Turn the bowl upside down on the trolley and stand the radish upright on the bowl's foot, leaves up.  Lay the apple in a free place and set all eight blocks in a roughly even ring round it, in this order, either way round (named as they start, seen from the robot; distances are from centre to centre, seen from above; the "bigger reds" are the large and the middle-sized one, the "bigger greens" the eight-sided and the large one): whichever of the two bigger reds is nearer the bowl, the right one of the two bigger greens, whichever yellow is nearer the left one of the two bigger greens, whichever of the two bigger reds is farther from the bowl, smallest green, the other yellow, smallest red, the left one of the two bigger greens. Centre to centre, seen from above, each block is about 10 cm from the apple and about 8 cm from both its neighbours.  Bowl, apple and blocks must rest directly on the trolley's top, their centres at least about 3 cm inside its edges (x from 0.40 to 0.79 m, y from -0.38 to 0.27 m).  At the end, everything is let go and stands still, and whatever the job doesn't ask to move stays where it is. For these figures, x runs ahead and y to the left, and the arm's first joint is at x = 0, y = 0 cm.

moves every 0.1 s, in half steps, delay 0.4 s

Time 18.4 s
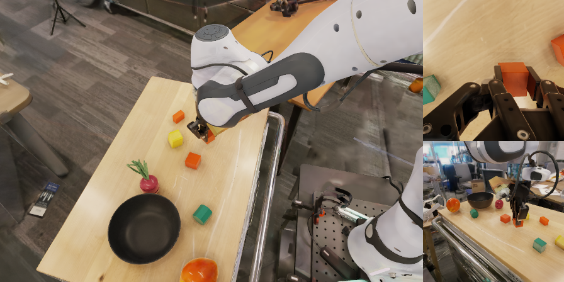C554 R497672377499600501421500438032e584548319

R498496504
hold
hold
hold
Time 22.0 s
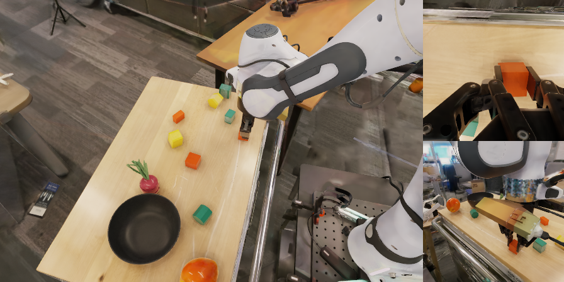C554 R526677384501600499474499404032e597544319

R499504497
R499504497
R499504497
R500504496
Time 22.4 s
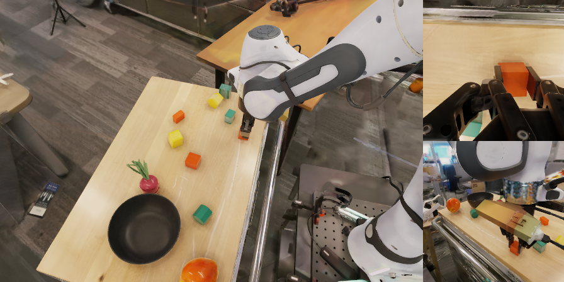C554 R526678385500600500473500404032e597544319

R500504496
R500504496
R500504496
R500504496
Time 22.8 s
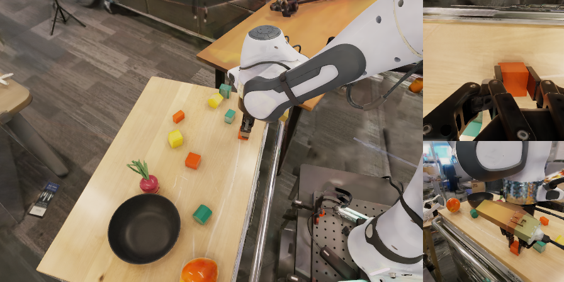C554 R526678385500600500474500404032e597544319

R500504496
R500504496500500500524
R500502496500500500524
R500474496500498500524
R499444497498498499515
R489422471500488500506
R482408442499476497500
R477416418501470498500
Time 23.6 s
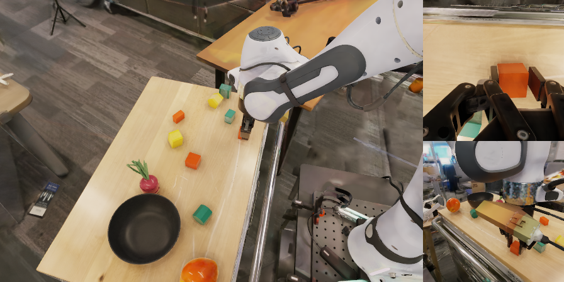C554 R526679385500600500474500403049e598544319

R476430406501468498500
R483446405501468498500
R495460428502476496500
R498466431502476496507
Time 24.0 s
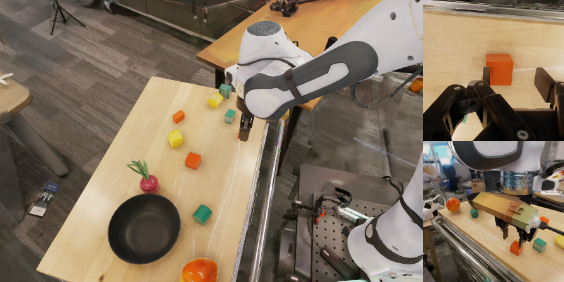C554 R522671379499600500482499402056e602543317

R497468429502474495507
R493466418502472495505
R495468432503476497500
R493468431503476497507
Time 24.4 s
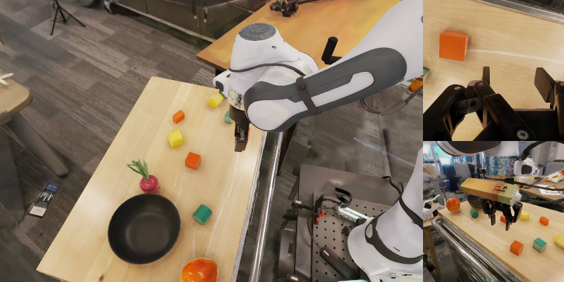C554 R518667366498600499495499400058e607542313

R494470430503474497507
R491470422503472497505
R495472437503478497500
R494472434503476497507
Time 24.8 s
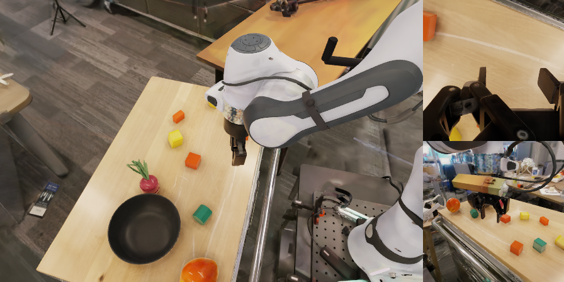C554 R514665354498600499508499400065e610542311

R492472431503474497507
R487472420503472497505
R492474435502478496500
R491474432502478496507
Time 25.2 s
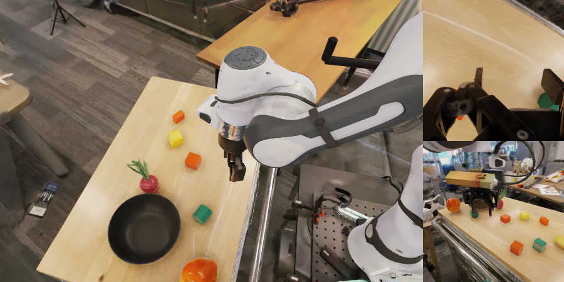C554 R510664342498600499521499402072e611542310

R487474431502476496507
R483472420502474496505
R485472434502478496500
R481472430499478497505
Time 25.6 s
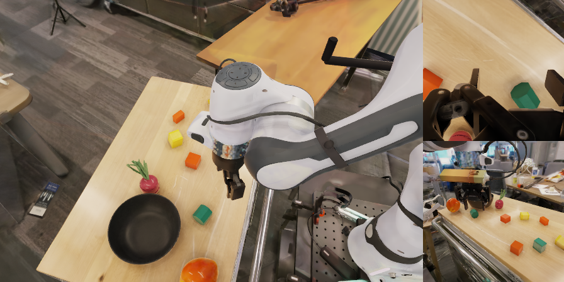C554 R507663331498600500533500406079e611541309

R477474429499476497505
R473474418500474496500
R477478433500480496500
R474480431500478496500
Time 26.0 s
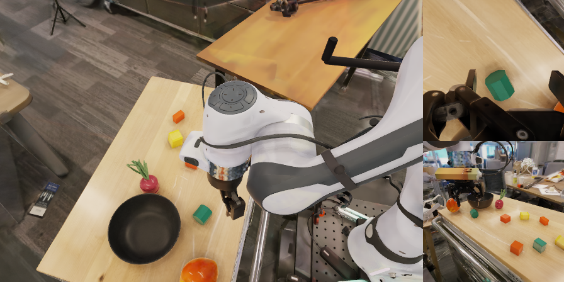C554 R505662320498600500545501411085e610541308

R471484428500476496500
R466484419501474494500
R471484432501480494500
R469486432501480494500
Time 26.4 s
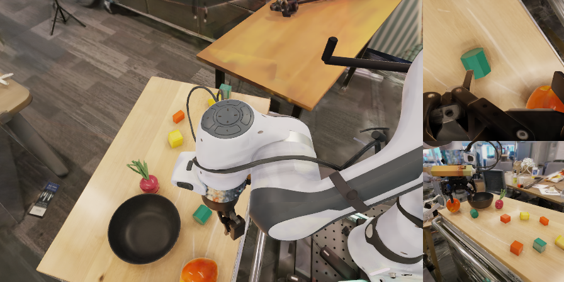C554 R502661308497600500556502417088e609541306

R469486436501480494500
R471486437500480496500
R475486443500482496500
R479486453500486496500
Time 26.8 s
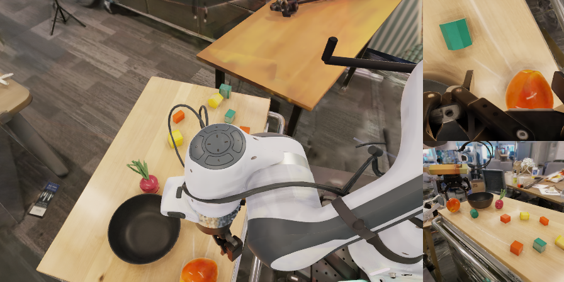C554 R498661297497600500565502424088e606542305

R481486463500488496500
R483486470501490494500
R485488474501492494500
R486488476500494496500
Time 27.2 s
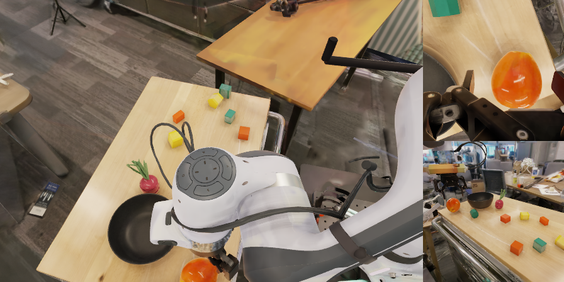C554 R495661288497600500573502431088e602542304

R488488477500494496500
R488486477500494496500
R488486477500494496500
R488484482500496496500
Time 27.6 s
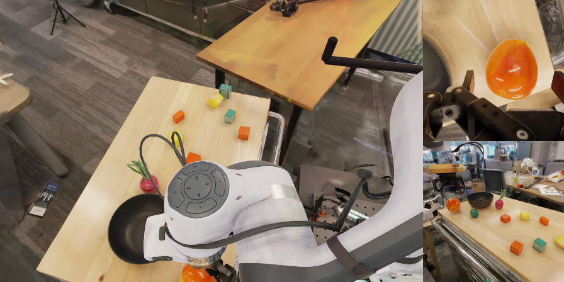C554 R493661285498600500576502435088e600542303

R490484487
R492484492
R496484494
R496484494
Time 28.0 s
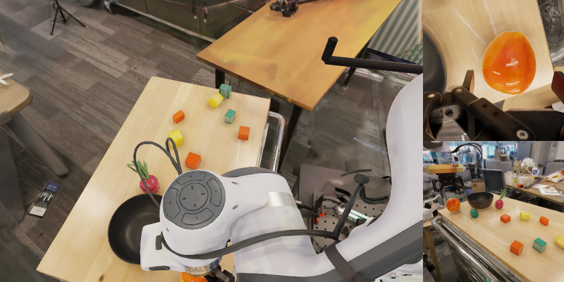C554 R493661282498600500578502437088e599543302

R495486496
R496490498
R498496504
R500502504
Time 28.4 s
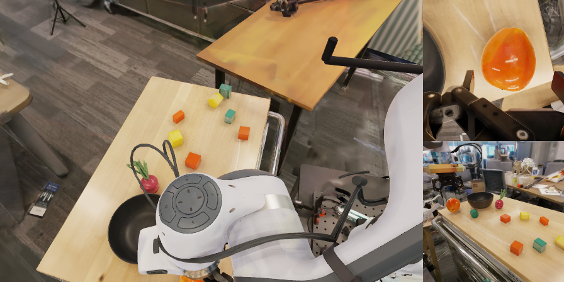C554 R492661281499600500578501437088e598543302

R500502504
hold
hold
hold
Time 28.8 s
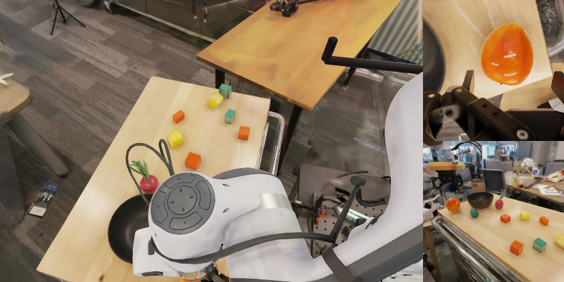C554 R491659281500600500578500437088e598543302

hold
R500524500500498500500
R500548500500496500500
R500574500
R500590500
R500582500
R500564500
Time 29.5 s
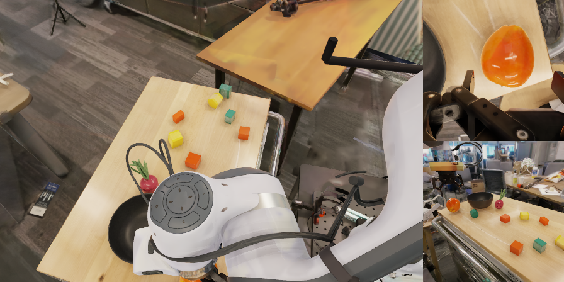C554 R492661281501600500578499438088e596543302

R499544502
R499530502
R501524503
R502522501
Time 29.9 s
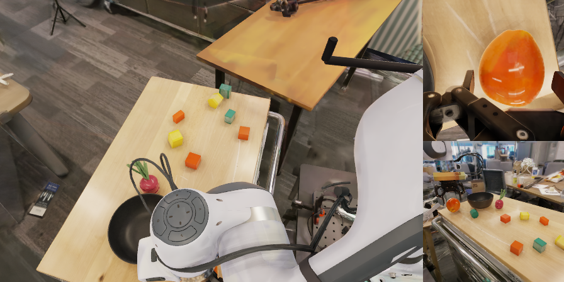C554 R492671281502600500579498438088e591545301

R502518501500500504482
R502514501500500504482
R501512503500500504467
R503510503500500504477
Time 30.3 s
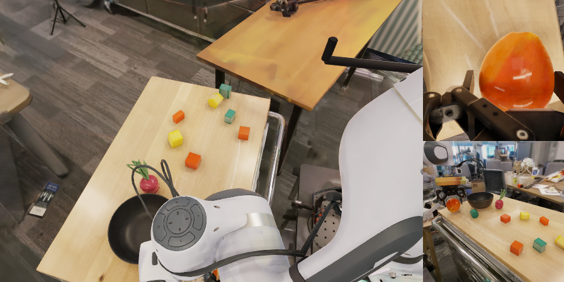C554 R491676281502600500579498438088e587546300

R503504503500500504460
R503498503500500504460
R503468503500500504460
R503440503
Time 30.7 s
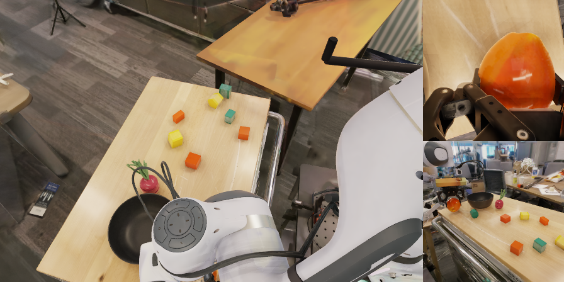C554 R491677280502600500579498438072e587546300

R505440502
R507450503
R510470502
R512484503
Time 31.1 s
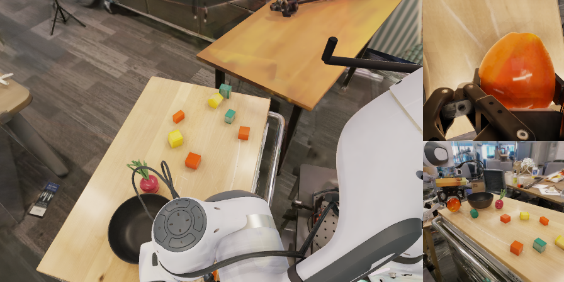C554 R491676281501600500579499438072e588545301

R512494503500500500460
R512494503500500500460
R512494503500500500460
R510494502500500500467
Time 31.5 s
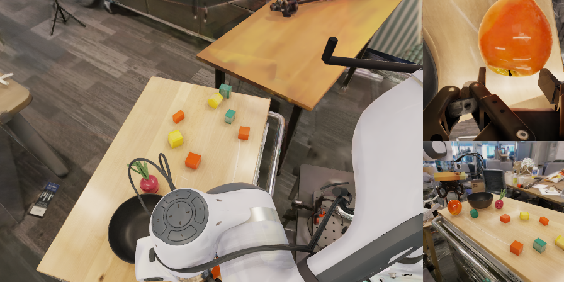C554 R490670280500600500579500438059e591544301

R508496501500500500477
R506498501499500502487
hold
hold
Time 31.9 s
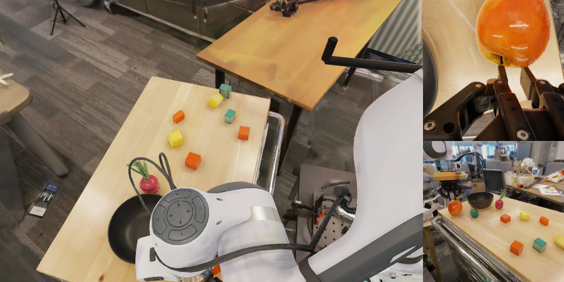C554 R491669281500600500579500438013e591544301

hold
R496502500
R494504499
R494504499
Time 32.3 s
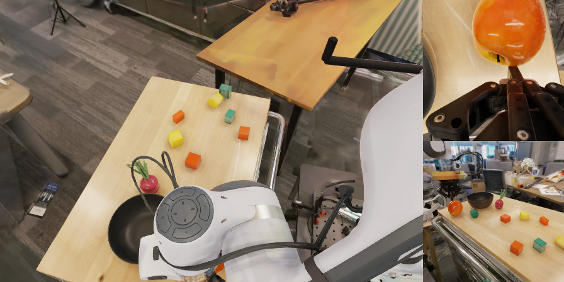C554 R492669281500600500579499438000e593544301

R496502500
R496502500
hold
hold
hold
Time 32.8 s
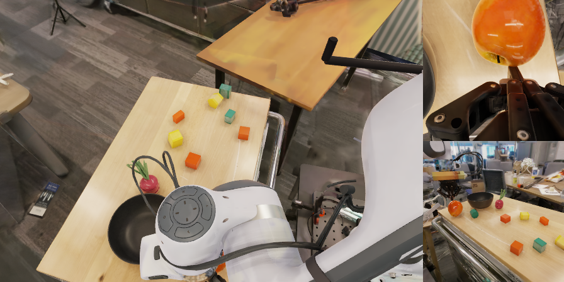C554 R492669281500600499579500438000e593544301

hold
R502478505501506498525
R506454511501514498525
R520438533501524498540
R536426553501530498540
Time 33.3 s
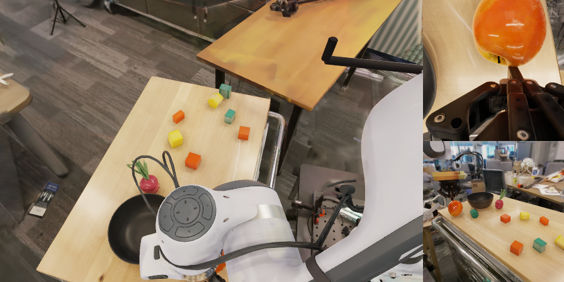C554 R492669281499600499579500438000e593544301

R536442551503528499540
R537464540503522499540
R534484526502518496540
R531496518502514496537
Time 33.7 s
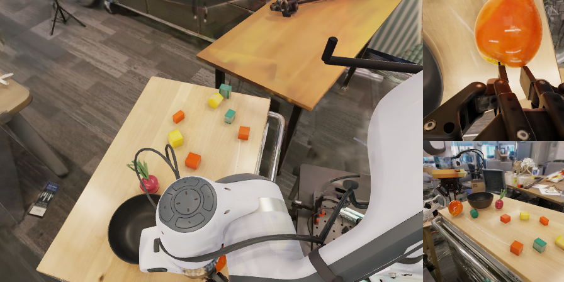C554 R492665283499600499576500435027e596543302

R527498518502514496528
R520496513502512496518
R516494509501510498509
R513492506501508498500
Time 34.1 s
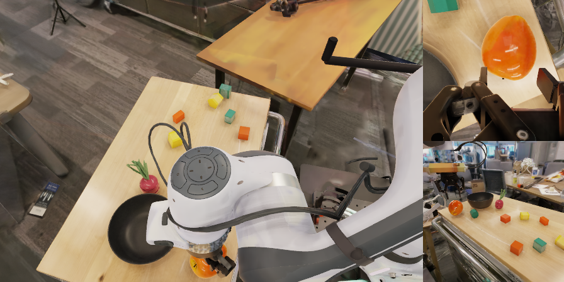C554 R495660289498600499570500428070e602542303

R512492503503508499500
R510492502503508499500
R510492502503508499500
R508494501
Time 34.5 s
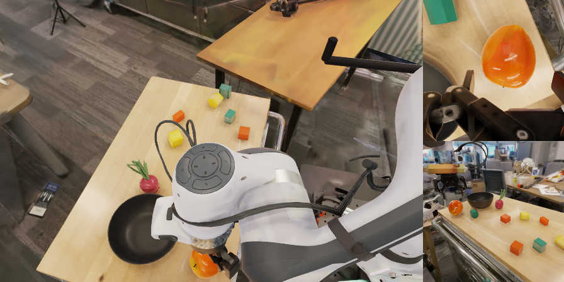C554 R497661291499600499568500427088e603542304

R508494501
R506496501
hold
hold
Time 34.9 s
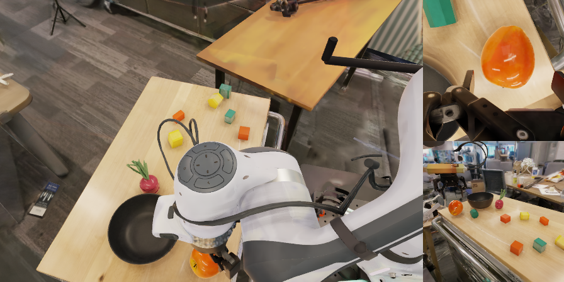C554 R497660291499600499566500425088e604542304

hold
R498502504
R498502504
R498502504
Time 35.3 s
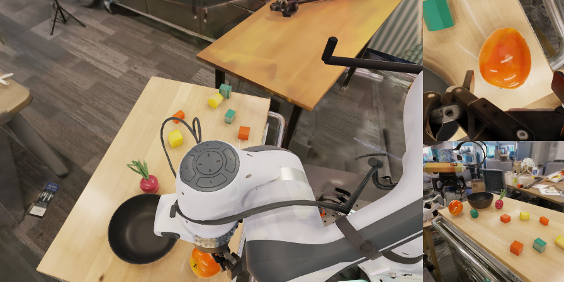C554 R498659291499600499565500424088e605542304

hold
hold
hold
hold
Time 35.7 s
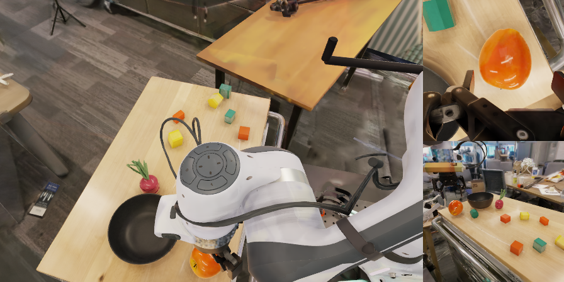C554 R498659291499600500566500425088e605542304

R493524497500488500500
R489548495500478500500
R488574497498478499500
R486592498498484499500
R485582500497490501500
R485566500499492502500
R485546500498494504500
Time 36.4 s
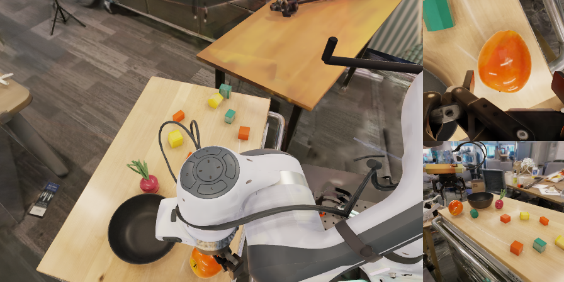C554 R499662291500600501569500427088e604542304

R487532501498494504500
R487526501498494504500
R488524501498494504500
R488520501498494504482
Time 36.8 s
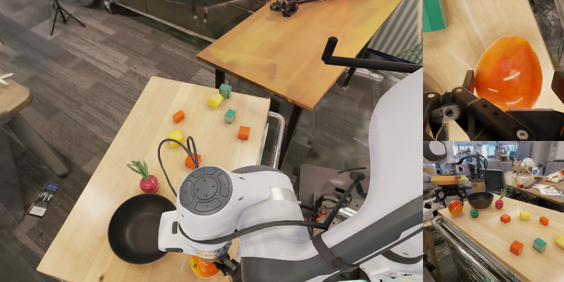C554 R498674291501600501571500429088e596543303

R488518501498494504482
R488514501498494504467
R490512502498494504477
R490508502499494502460
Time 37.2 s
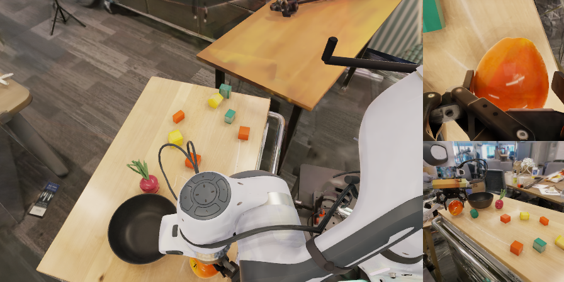C554 R498676291501600501571500429087e594543303

R490500502499494502460
R493472501499496502460
R493442501
R493444501
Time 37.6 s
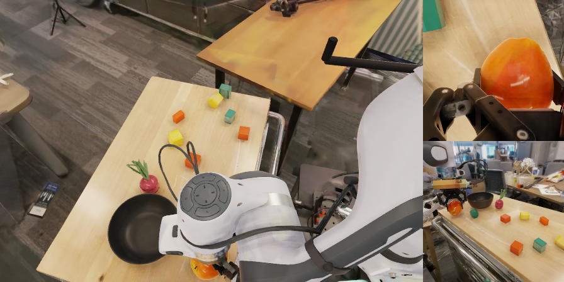C554 R498676291501600501571500430072e594544303

R495450502
R497466503
R499480502
R499486502
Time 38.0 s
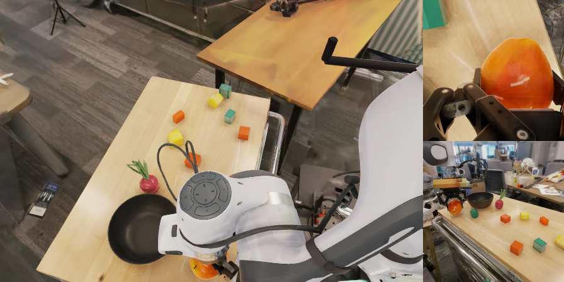C554 R497673291500600501572500430072e595543303

R499486502
R497486501
R497488501
R497492501
